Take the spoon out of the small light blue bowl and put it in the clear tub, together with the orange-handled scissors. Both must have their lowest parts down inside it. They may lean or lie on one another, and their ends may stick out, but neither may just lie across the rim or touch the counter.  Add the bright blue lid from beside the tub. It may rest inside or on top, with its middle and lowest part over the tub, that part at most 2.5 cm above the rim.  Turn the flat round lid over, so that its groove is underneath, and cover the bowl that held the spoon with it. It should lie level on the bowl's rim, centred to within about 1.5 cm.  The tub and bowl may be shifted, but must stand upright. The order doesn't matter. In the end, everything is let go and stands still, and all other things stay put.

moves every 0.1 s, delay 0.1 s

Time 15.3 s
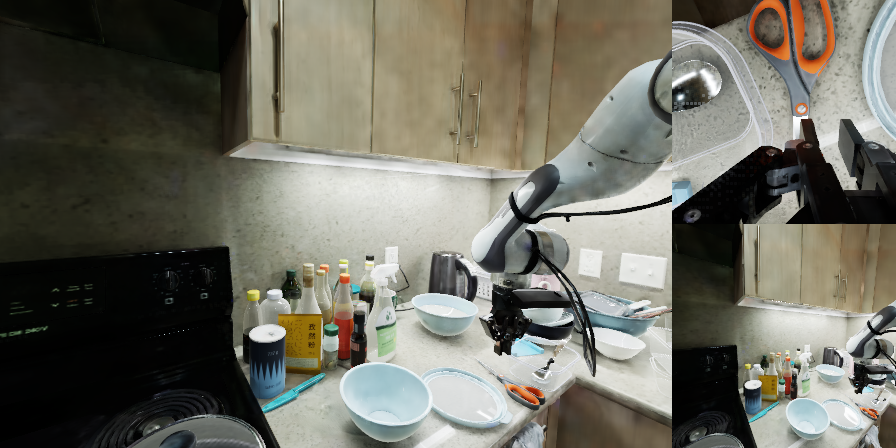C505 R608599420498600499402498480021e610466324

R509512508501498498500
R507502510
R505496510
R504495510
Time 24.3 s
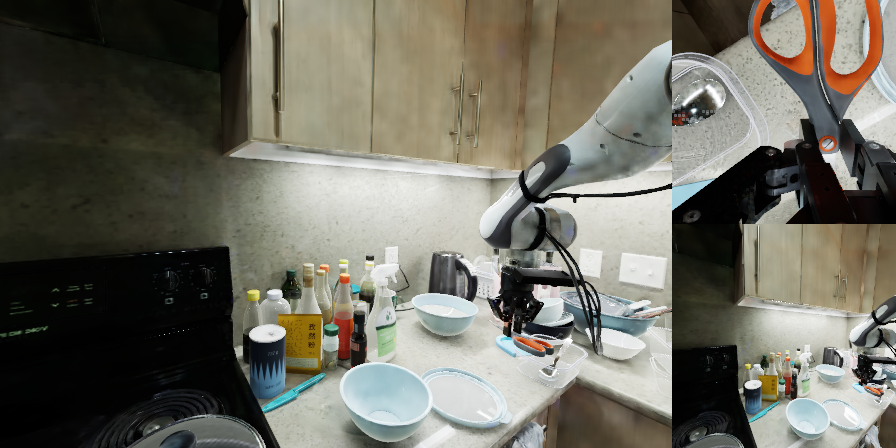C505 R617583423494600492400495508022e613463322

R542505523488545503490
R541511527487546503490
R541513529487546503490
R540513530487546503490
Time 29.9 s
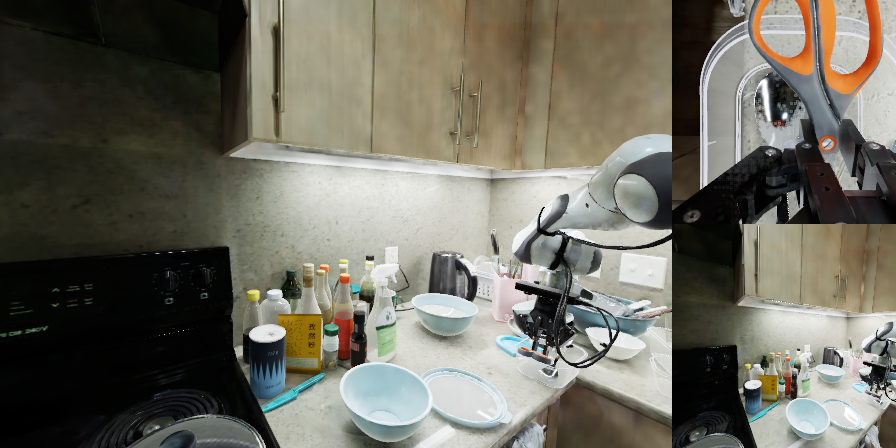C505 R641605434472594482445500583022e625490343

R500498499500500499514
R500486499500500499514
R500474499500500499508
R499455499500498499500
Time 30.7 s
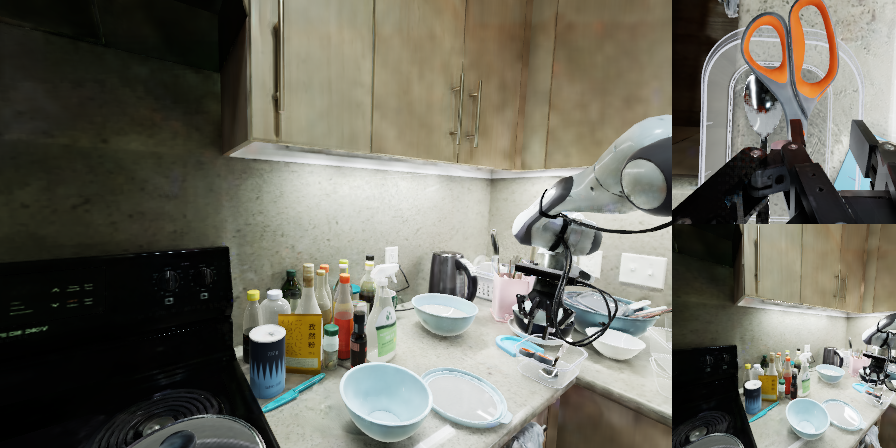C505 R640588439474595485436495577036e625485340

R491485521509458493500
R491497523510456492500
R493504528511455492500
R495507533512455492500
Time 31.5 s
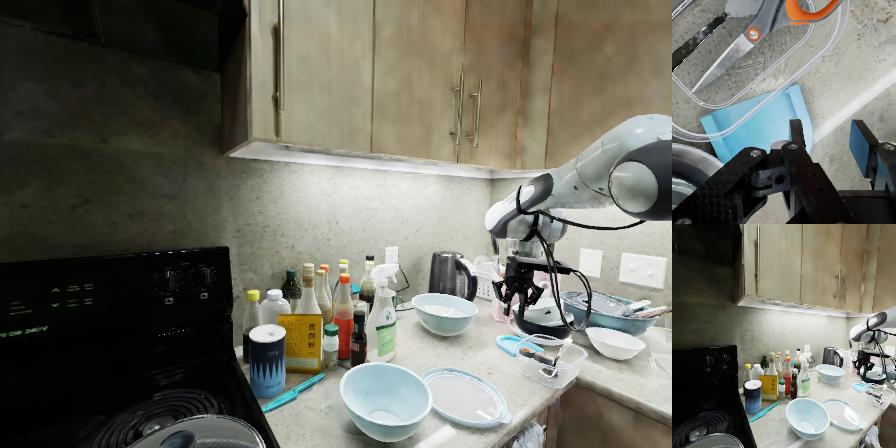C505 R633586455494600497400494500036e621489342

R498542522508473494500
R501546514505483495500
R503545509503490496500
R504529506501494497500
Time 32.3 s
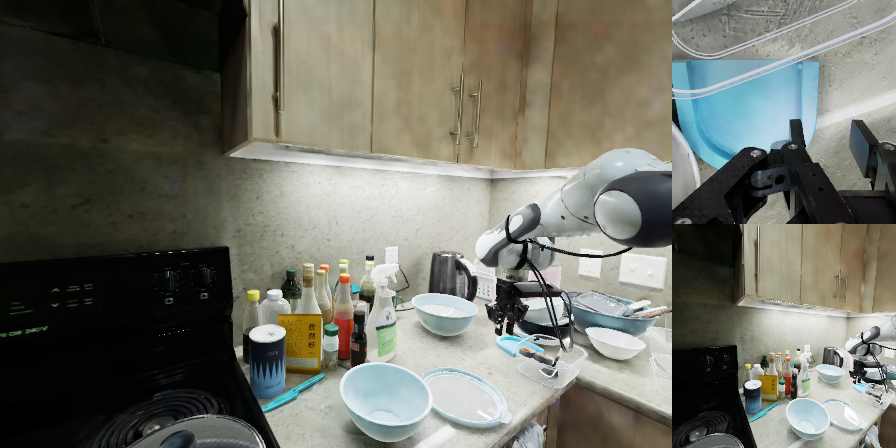C505 R632602460497600502402498479036e620497346

R503499503501497498500
R502500502501498498500
hold
hold
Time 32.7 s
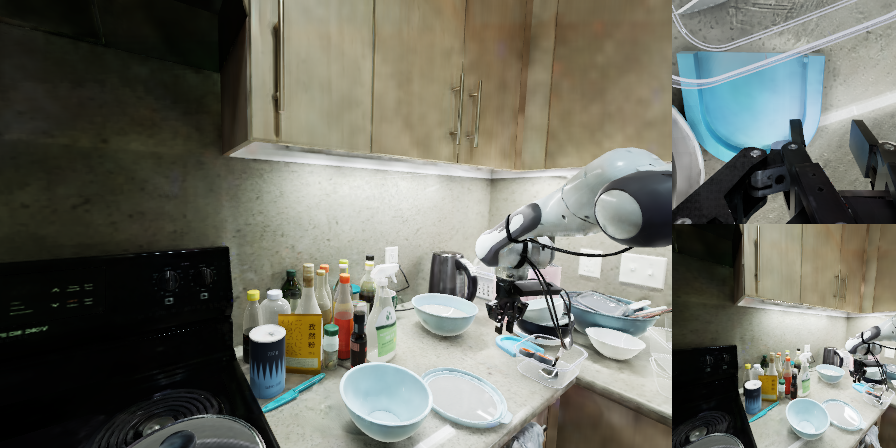C505 R632602461499600503403500476036e621497346

hold
hold
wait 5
R500512499
R500524499500502500500
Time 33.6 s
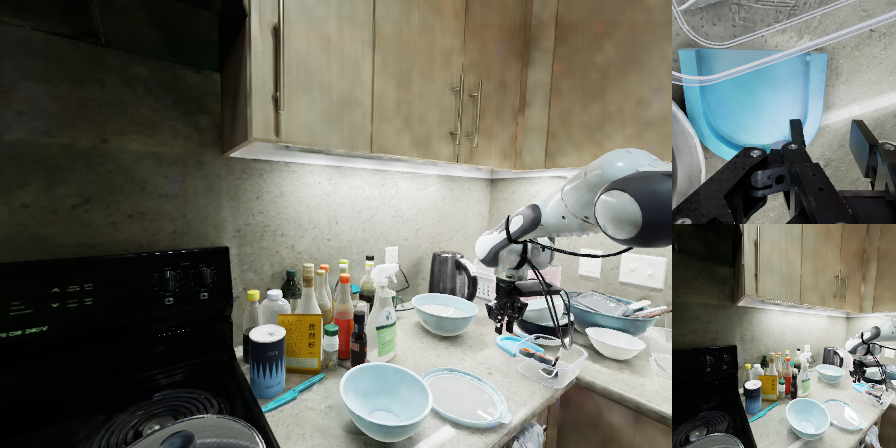C505 R633602461499600503403500476036e621498346

R500534500
R500538500
R500530501
R499520503
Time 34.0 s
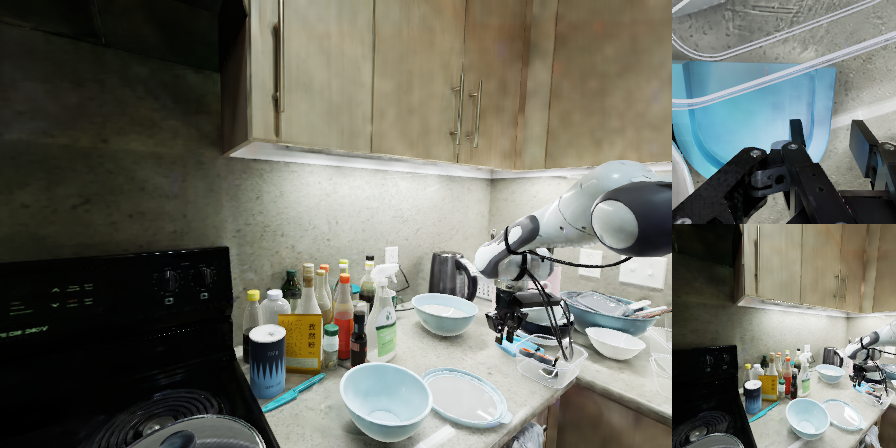C505 R633613460500600502403501476036e621501347

R499509505
R498501506
R498499505
R498500505
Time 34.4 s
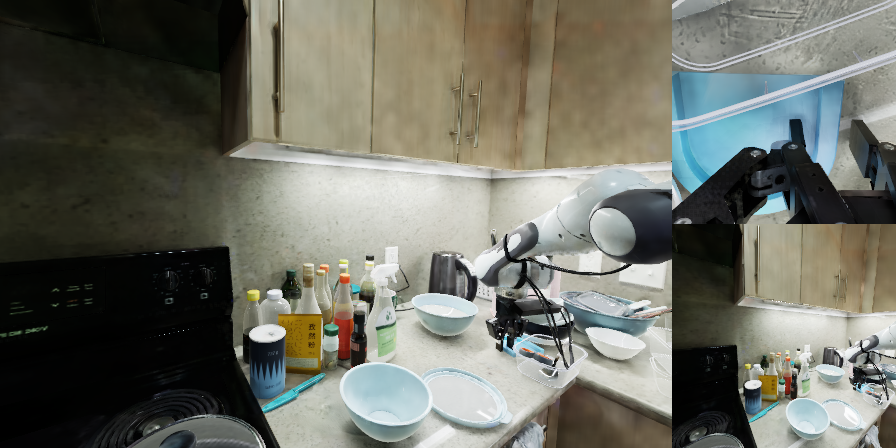C505 R633615460500600503403501476036e621504348

R498500505
R498500505
R498500504
R498500503
R498500501
R498500500
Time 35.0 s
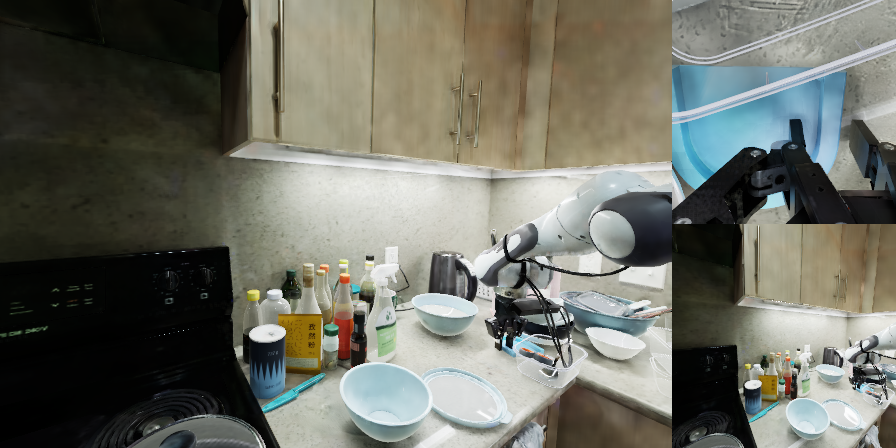C505 R633615461500600504403501477036e621504348

R498500499
R499500498
R499500498
R499500497
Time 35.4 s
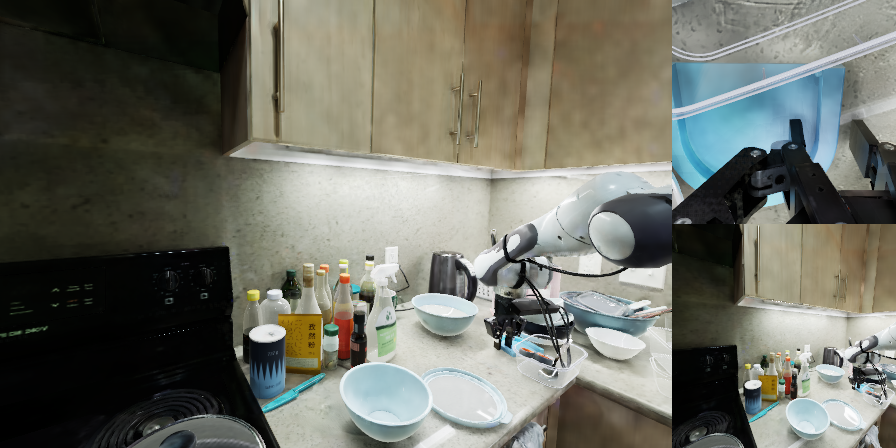C505 R633615462500600504402500478036e621505348

R500500497
R500500498
R500500498
hold
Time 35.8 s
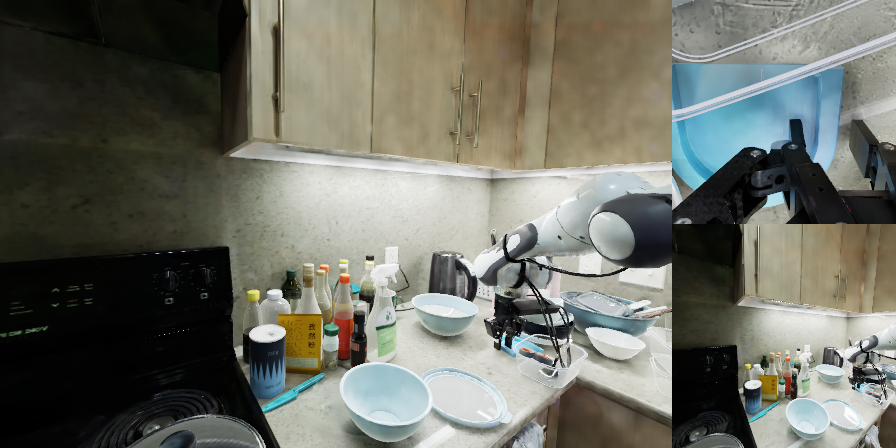C505 R633615461499600503402500478036e621505348

hold
hold
R500500499500500500464
R500501499500500500464
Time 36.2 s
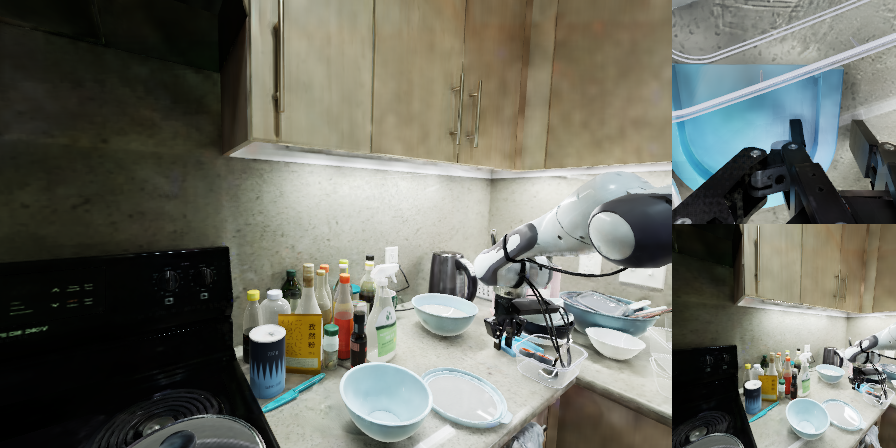C505 R633615461499600503402500478033e621505348

R500500499500500500467
R500501498500500500477
R500500498500500500485
R500500498500500500486
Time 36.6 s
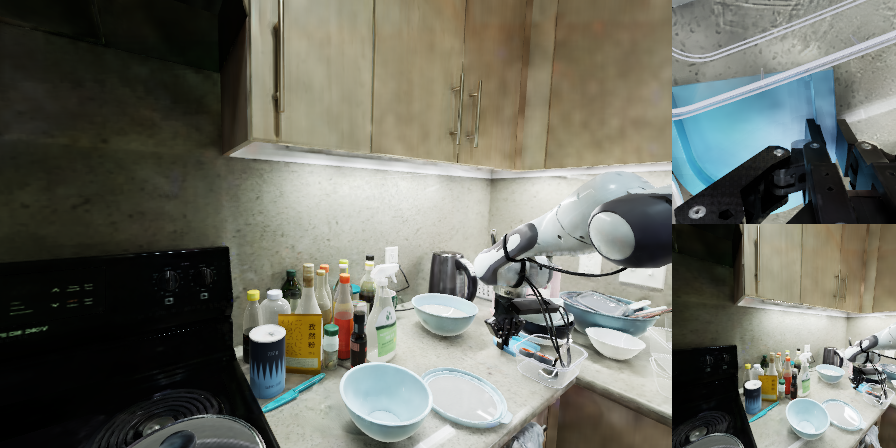C505 R633615461499600503402500478014e621505348

R497499497500498500486
R493498496500496500490
R487492495500487500490
R481487494500479500490
R480475495500473500490
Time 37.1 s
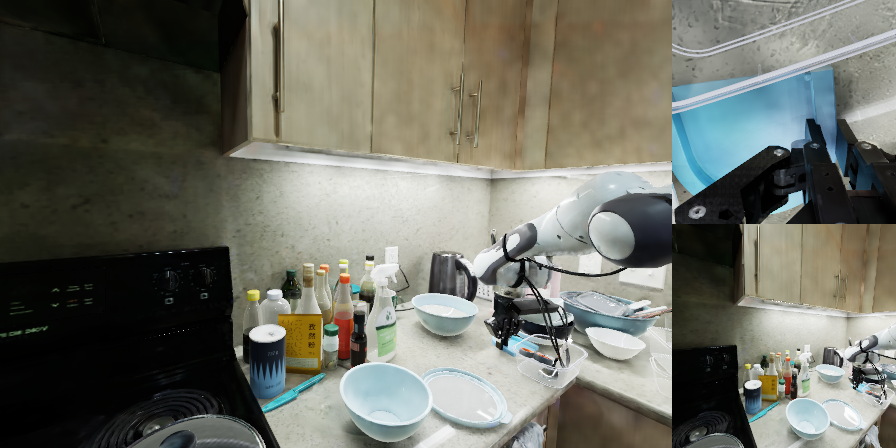C505 R630615461498600503405499470014e621504348

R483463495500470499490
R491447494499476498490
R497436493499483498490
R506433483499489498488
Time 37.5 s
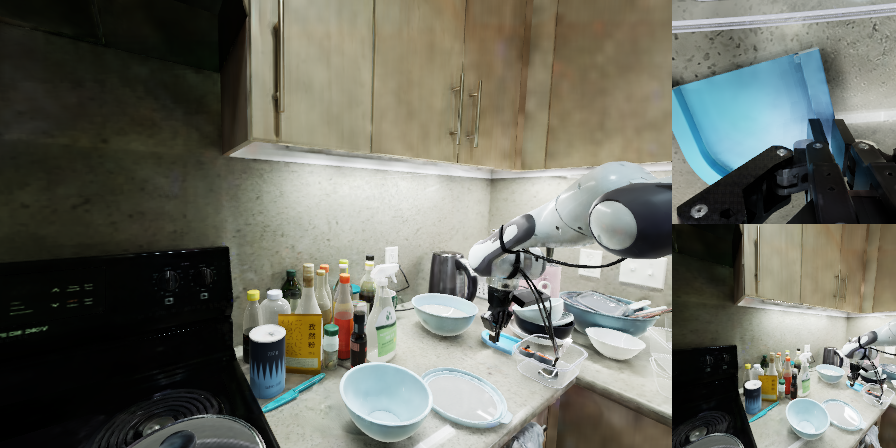C505 R626607462497600503413499451007e620501347

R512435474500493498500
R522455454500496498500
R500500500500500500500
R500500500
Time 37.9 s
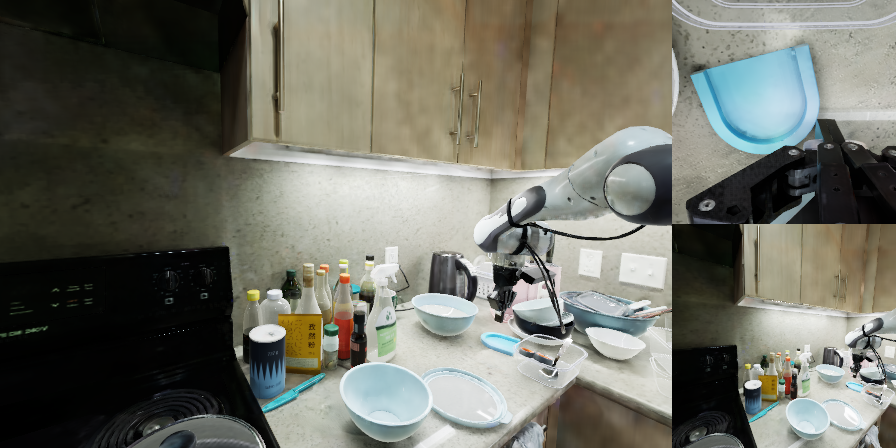C505 R628591457496600502416498446000e621490343

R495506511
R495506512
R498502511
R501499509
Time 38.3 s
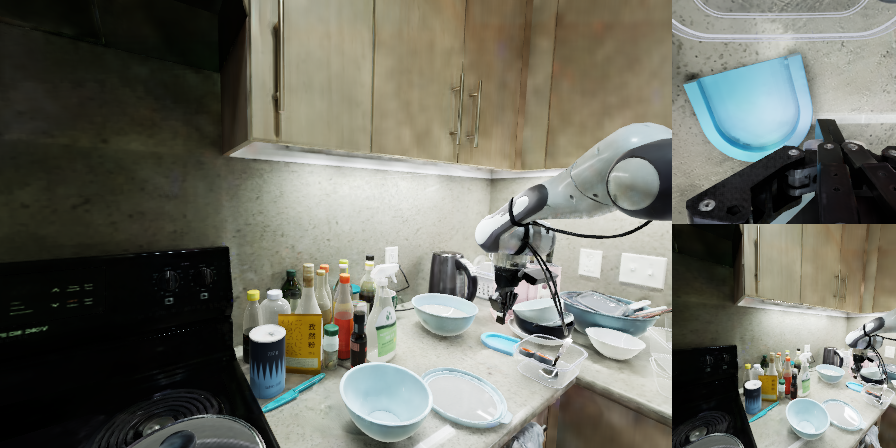C505 R627593457495600502416497446000e621489342

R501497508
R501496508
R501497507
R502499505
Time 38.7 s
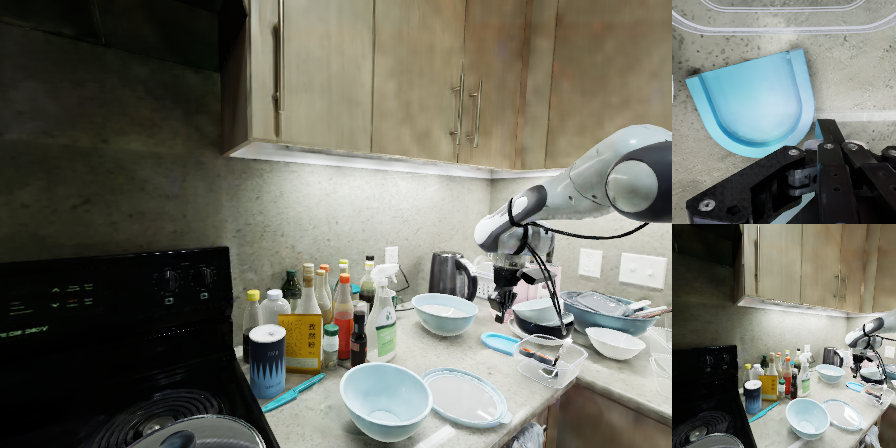C505 R626592459495600503416498446000e621490343

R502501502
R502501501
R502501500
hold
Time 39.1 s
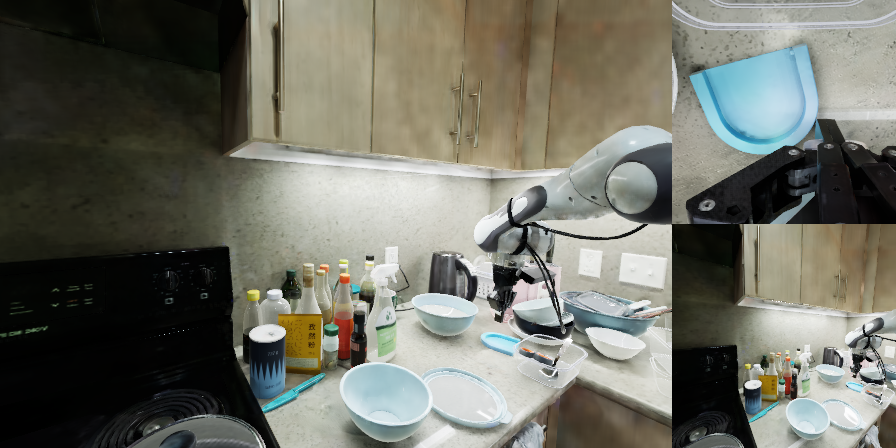C505 R627592459496600503416498446000e621490343

hold
hold
hold
R501509500500494499536
R503519499499488498536
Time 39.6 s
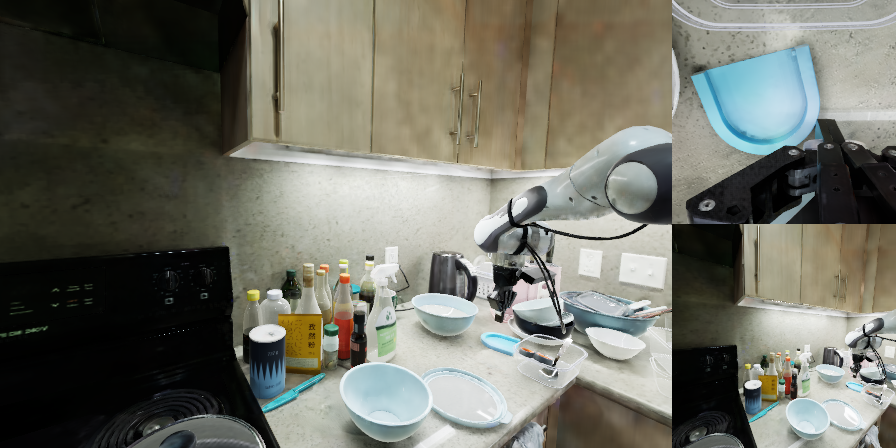C505 R627592460497600503416499446001e621491343

R506533499499481497533
R508544499499476496524
R507548501499480497514
R505548502499486498505
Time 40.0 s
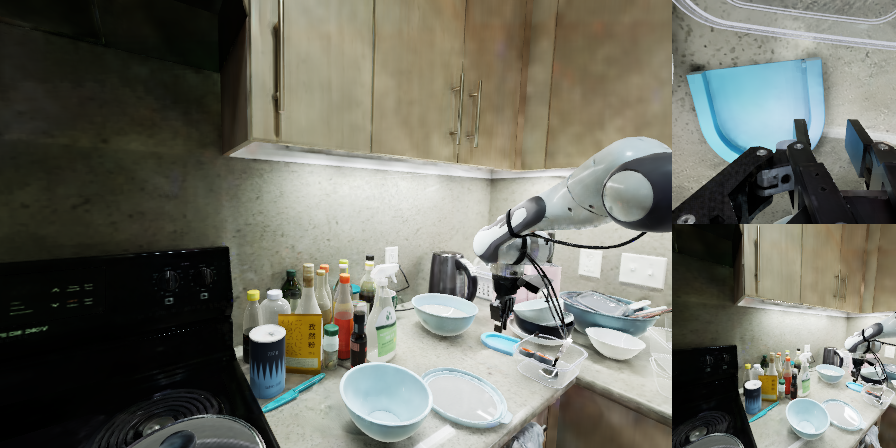C505 R629601458500600501425501434033e622494345

R502539504500491499500
R501530505500494500500
R501519505501496500500
R501512504501497500500
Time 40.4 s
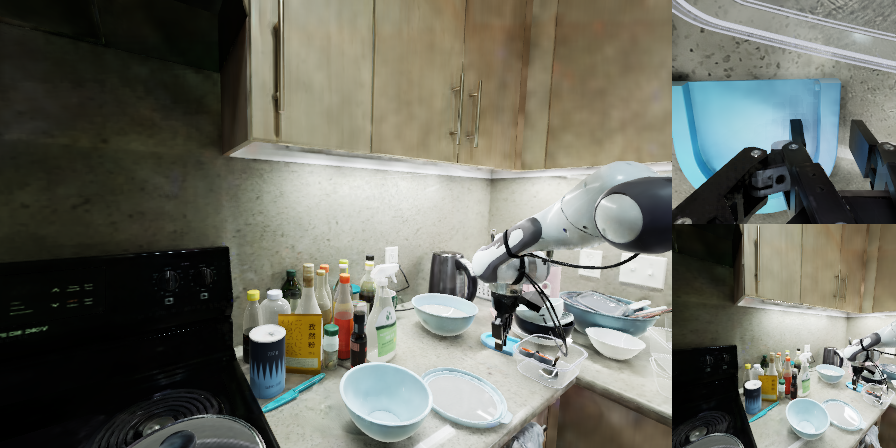C505 R629614458501600500430501428036e622501347

R501505504
R501502503
R501501502
hold
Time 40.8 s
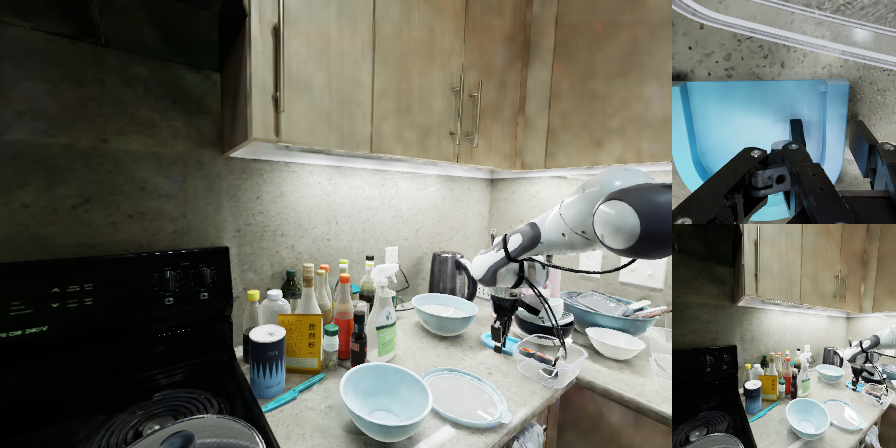C505 R629615459501600501430502428036e622503348

hold
hold
hold
hold
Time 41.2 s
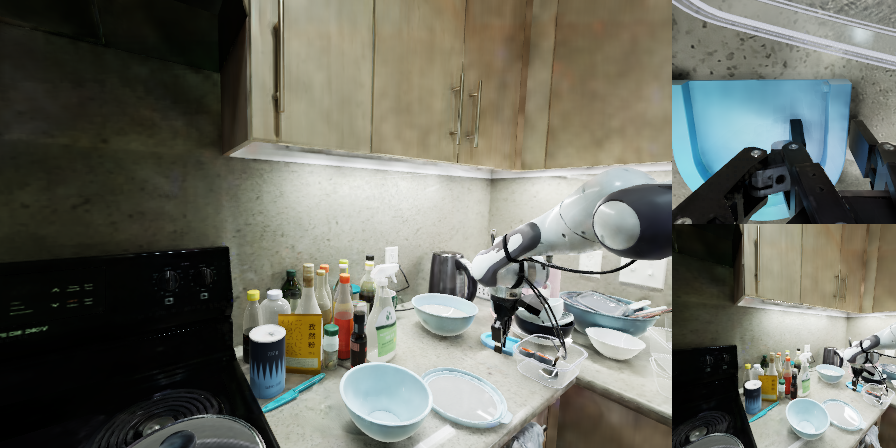C505 R630615459501600501431502427036e622503348

hold
hold
hold
R499501499500500501464
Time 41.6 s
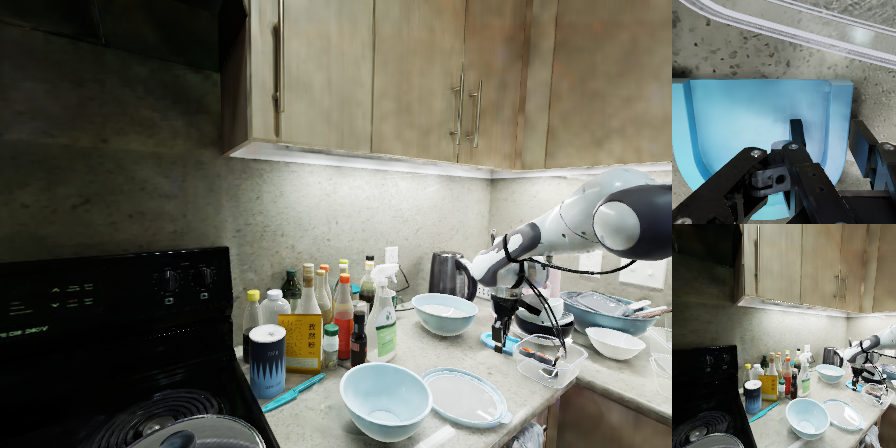C505 R630615459501600501432502427036e622503348

R499501499500500501464
R499501499500500501467
R499502498499501501477
R499502498499501501486
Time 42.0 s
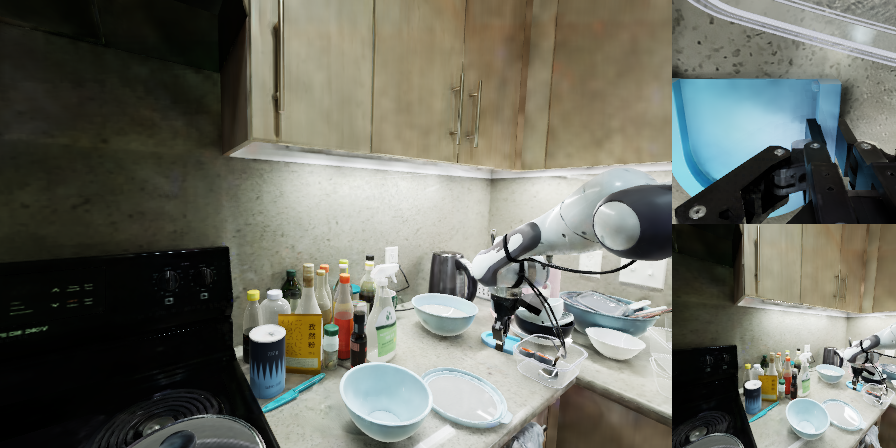C505 R630615460501600502432502426013e622503348

R499502498499501501487
R499502498499501501487
R499502498
R499502498
R499502498
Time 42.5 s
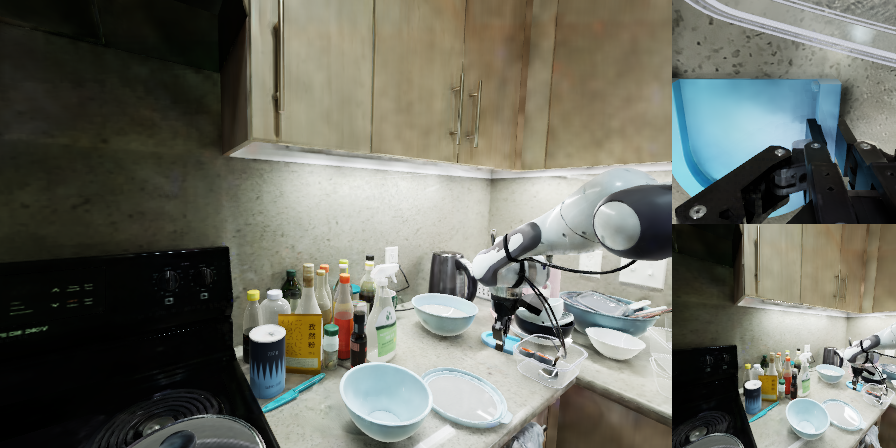C505 R630615460501600502432502427013e622503348

R499502498
R499502498
R499502498
R499502498
R499502498
R499502498
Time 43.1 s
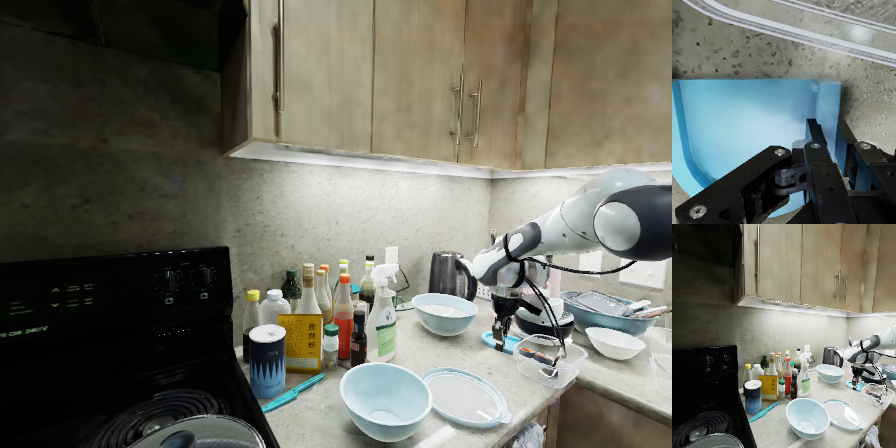C505 R630615460500600501432501427013e622504348

R499502498
R499502498
R499502498
R499502498
R499502498
R499502498
R499502498
R499502498
R496500496
R493499495
R490492493
R486485492
R485473491
R487461491
R492446492
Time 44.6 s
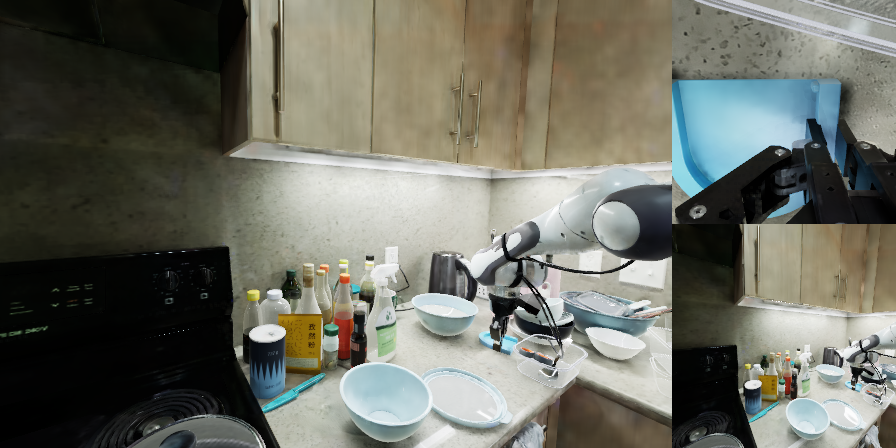C505 R626614459499600501432500426013e622502347

R496434493
R502428488
R506428483501503498490
R516443467500506497490
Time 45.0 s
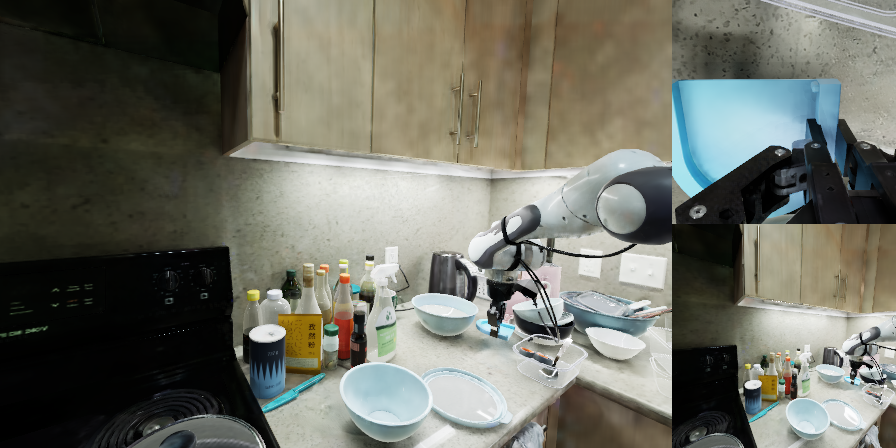C505 R625600460498600501432499426013e621495345

R525459452500510497490
R531474440500512497490
R533482435501513497490
R532486432502513498490
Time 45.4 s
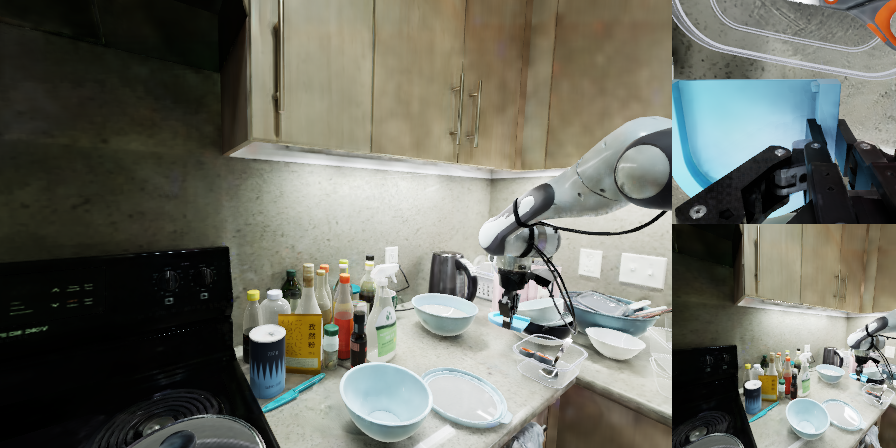C505 R632594449500600499426499432013e622483339

R531486431503513498490
R527485437503512499490
R523483443503511499490
R514482459504508499490
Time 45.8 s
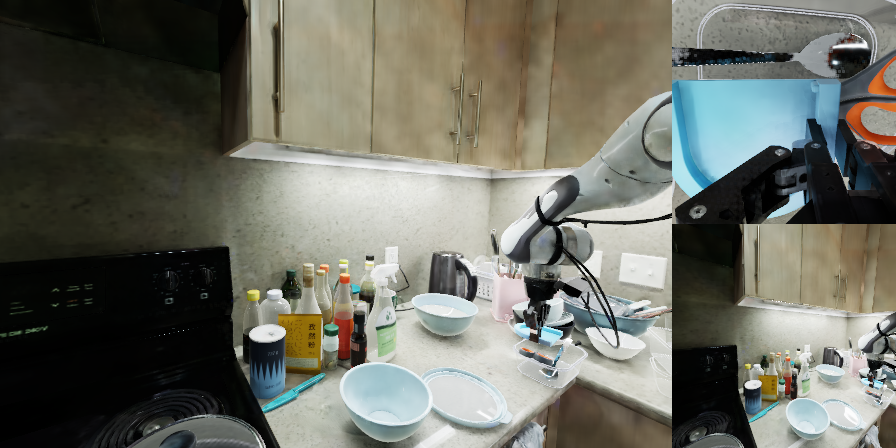C505 R642595433500600497419499441013e623473332

R507482473504506499490
R502482484504504499490
R500483491504503499490
R500484494505502499490
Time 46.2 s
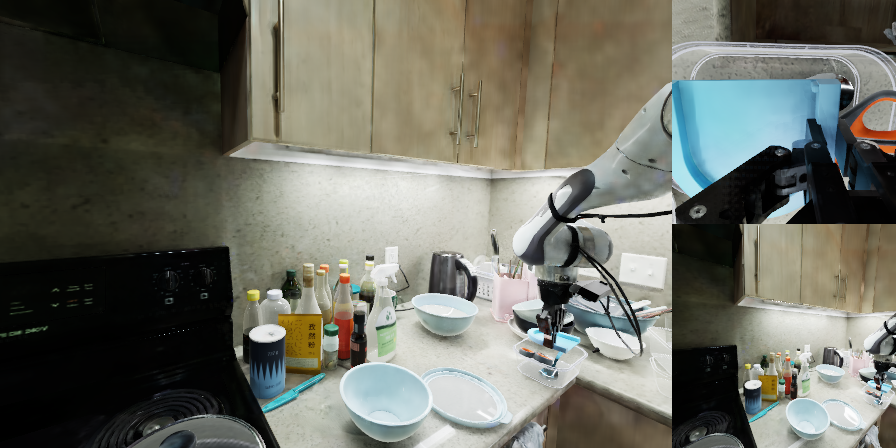C505 R643594428500600497417498444013e624468328

R500484495505502499490
R500486494503501499490
R500490492
R501494494
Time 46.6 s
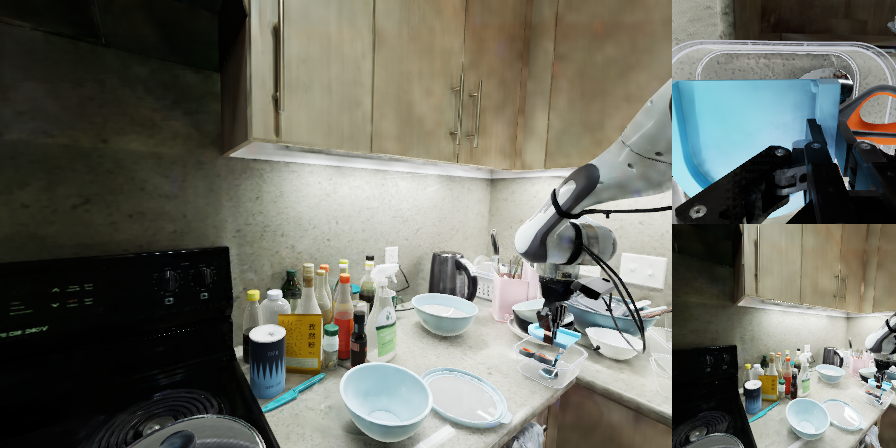C505 R643591428501600501417501445013e624466326

R501499496
R502502499
R502504501
R502503503
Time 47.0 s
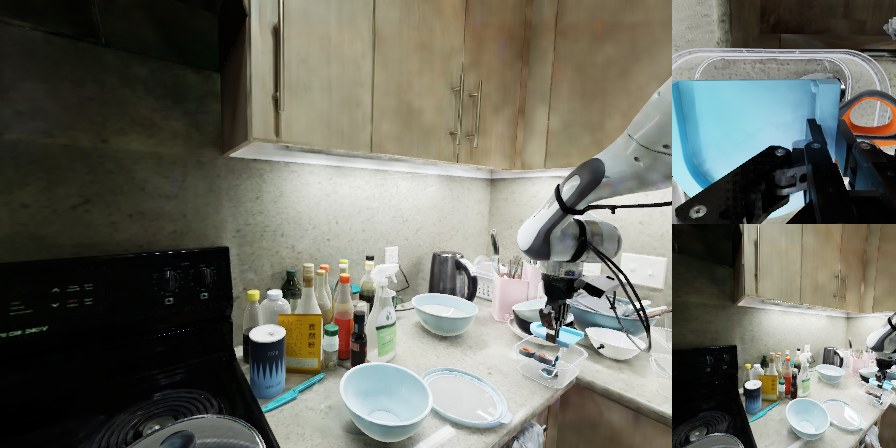C505 R643590426501600501417501445013e623464324

R501502503
R501502504
R501502504
R502502504
R502502504
R502502504
R503511506
R504520507500501500490
R504526506
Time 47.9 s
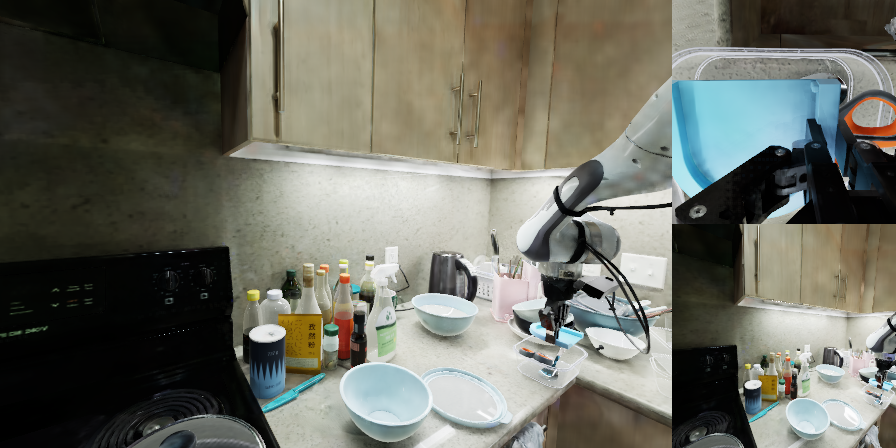C505 R643592427501600501417501445013e623466326

R503529505
R502523504
R500516504
R499508503
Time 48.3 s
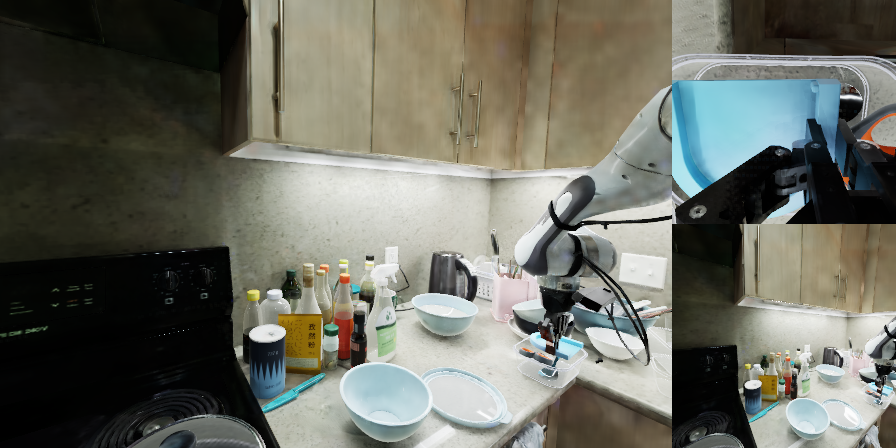C505 R644599427503600500417502445013e623469329

R498502503
R497499503
R497498502
R497499502
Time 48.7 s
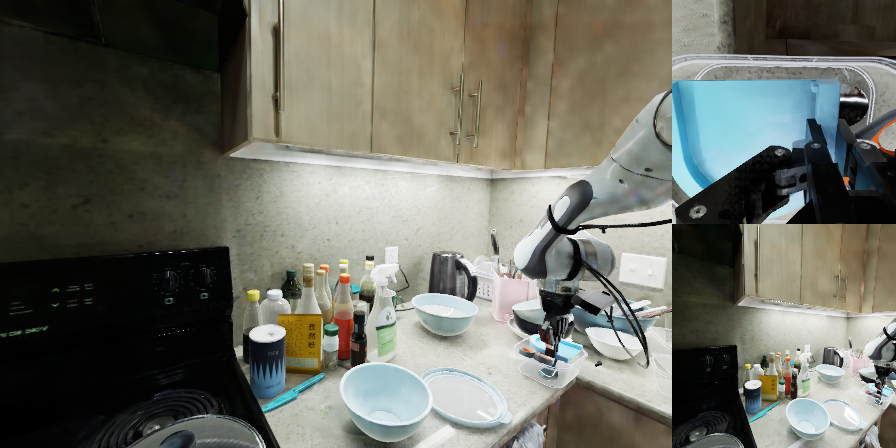C505 R645600428503600500417503445013e623470330

R497499501
R497500501
R497500500
R498500500
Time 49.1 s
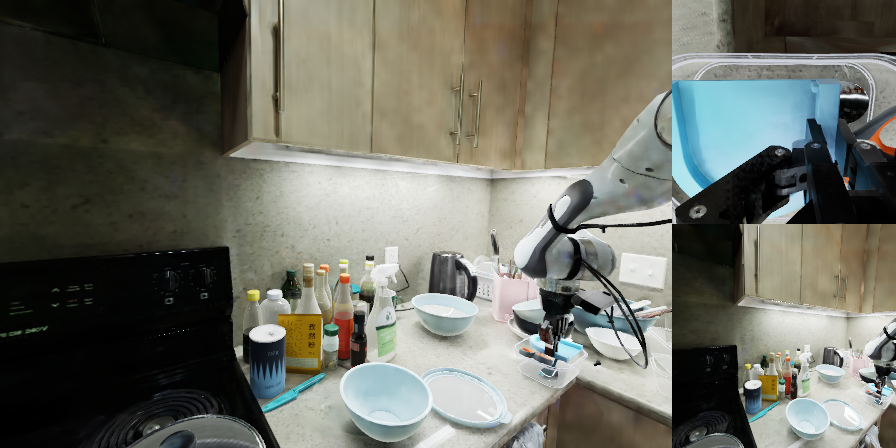C505 R644600428502600501416502446013e623470330

hold
hold
hold
hold
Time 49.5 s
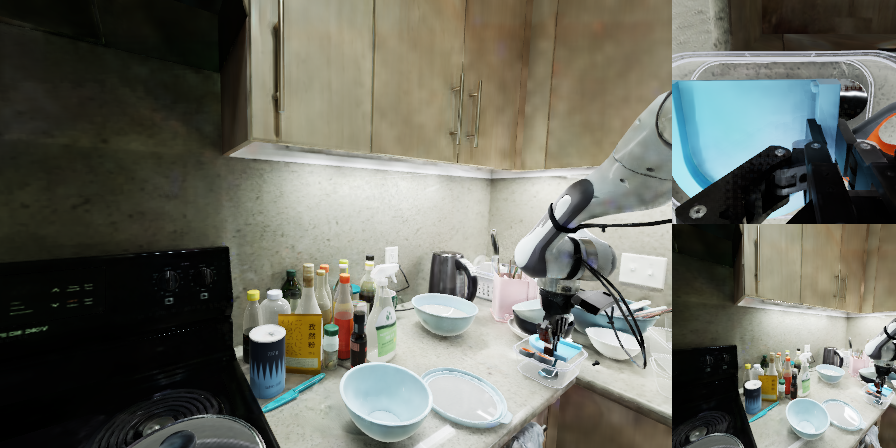C505 R644600428501600501416501446013e624470330

hold
hold
hold
hold
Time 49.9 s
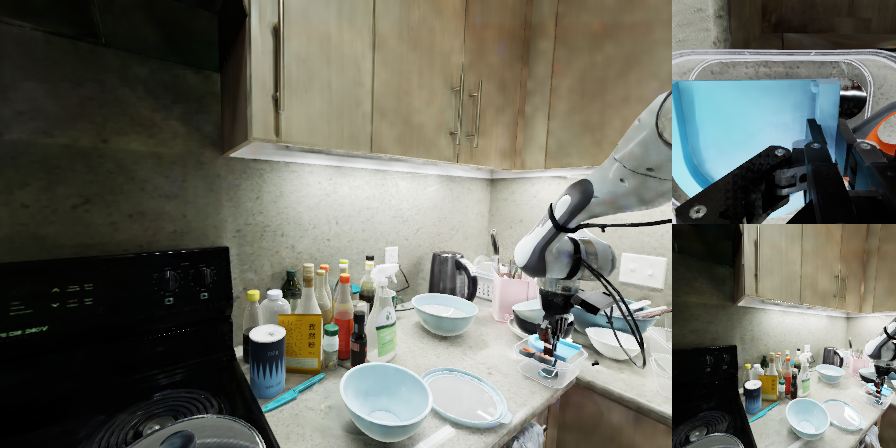C505 R644600428501600501416501446013e624470330

R500499499500500499515
R500498499500500499515
R500487499500500499515
R500475499500500499507
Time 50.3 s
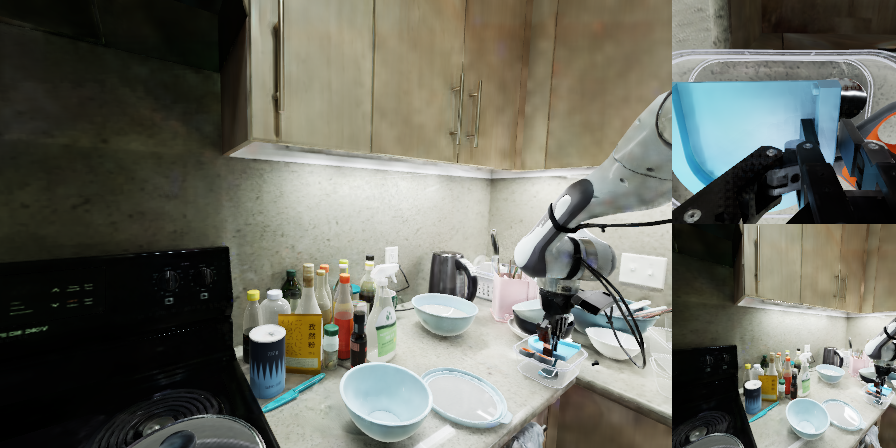C505 R644600428501600501416501446025e624470330

R495457496500502499500
R490443491499505499500
R469451475498516499500
R450465461497527499500
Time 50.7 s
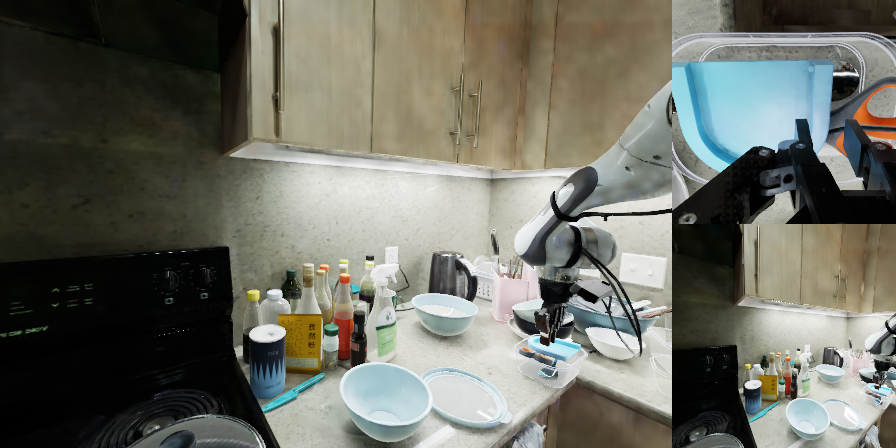C505 R642591430499600503415501448028e623466326

R434483448496534499500
R427495440496538498500
R428499439497539497500
R432499441498540497500
